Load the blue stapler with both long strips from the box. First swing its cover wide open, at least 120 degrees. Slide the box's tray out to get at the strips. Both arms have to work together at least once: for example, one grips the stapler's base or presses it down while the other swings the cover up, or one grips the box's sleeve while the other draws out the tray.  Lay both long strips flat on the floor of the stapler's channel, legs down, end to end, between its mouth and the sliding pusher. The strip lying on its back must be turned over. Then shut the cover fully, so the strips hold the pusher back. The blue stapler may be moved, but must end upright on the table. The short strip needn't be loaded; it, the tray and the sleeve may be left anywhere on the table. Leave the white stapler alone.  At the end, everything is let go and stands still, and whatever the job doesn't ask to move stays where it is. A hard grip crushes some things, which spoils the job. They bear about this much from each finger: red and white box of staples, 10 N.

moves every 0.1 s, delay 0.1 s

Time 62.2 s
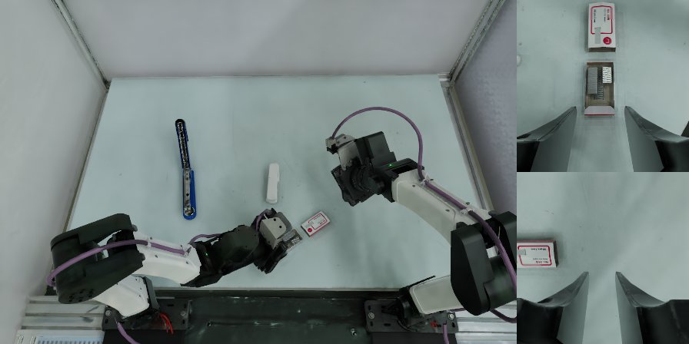C559 R550722363471585543582499558029 L507729333571548551559499419051

L498498506477462508500
L493506506471452511500
L488512507467444513495
L482515508466440514495
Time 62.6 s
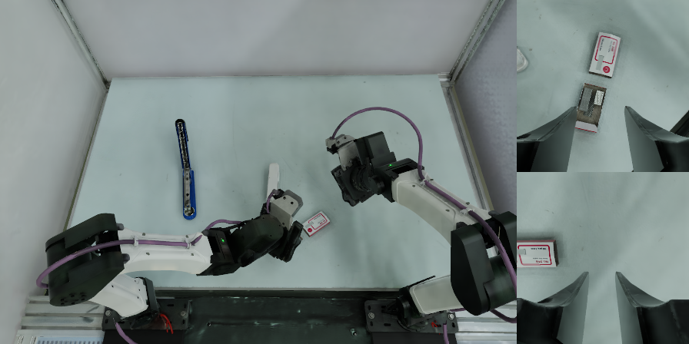C559 R550723363471586543582499558029 L514720336556557560579485440051

L476522506465438515495
L471527503465437516500
L468529501466438516500
L466528501468439516500
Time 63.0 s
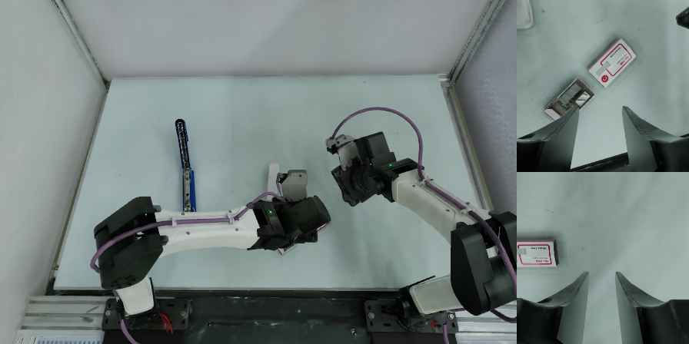C559 R550723363471586543582499558029 L519721340522579558597477494046

L466525497472447515500
L468522492474455514500
L469522487481469513500
L472522486486479511500
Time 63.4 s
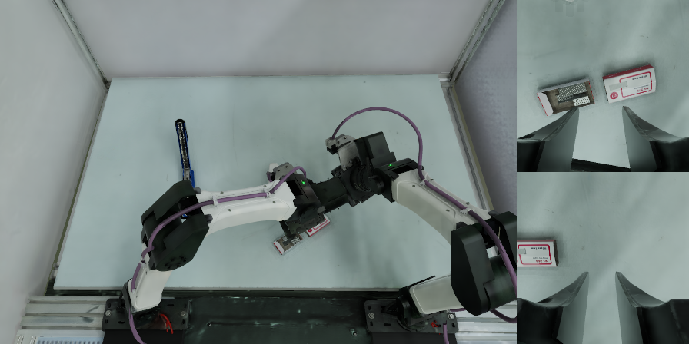C559 R550723363471586543582499558029 L518727344493591540589487544046

L474517486490488510500
L478512488493493509500
L479509491494496509500
L480508492495497509500
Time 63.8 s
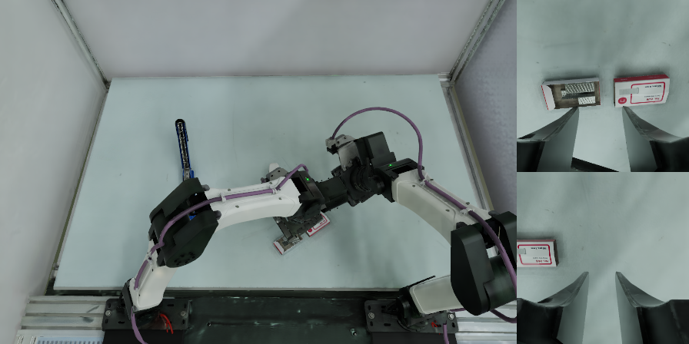C559 R550723363471586543582499558029 L517729342488593533583491555046

L480508492495498509500
L479508492495498509500
L481508493496498509500
L484505494496499507500
